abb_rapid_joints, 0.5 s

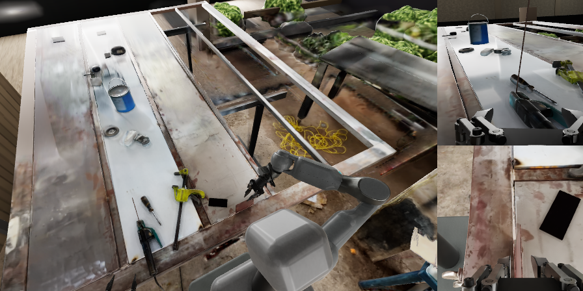R joints 92 20 -122 111 53 -24 -67, 378 -203 128, 1 49 -87, 100 -1 0, 28. L joints 92 -69 -103 -118 -24 30 78, 293 447 143, 89 -38 -24, -40 -92 0, 89. Camera -13 156 1178, 58 -28 -77, -44 -90 0
T_ROB_R: MoveAbsJ [91.8,20.0,-122.4,111.3,52.9,-24.1,-66.8], vmax, fine, tool0;
T_ROB_R: g_MoveTo 28.2;
T_ROB_L: MoveAbsJ [91.9,-69.3,-103.2,-117.7,-24.4,30.5,77.8], vmax, fine, tool0;
T_ROB_L: g_MoveTo 89.4;

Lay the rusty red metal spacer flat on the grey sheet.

T_ROB_R: MoveAbsJ [89.1,20.1,-125.9,111.9,52.5,-20.8,-62.3], vmax, fine, tool0;
T_ROB_R: g_MoveTo 30.0;
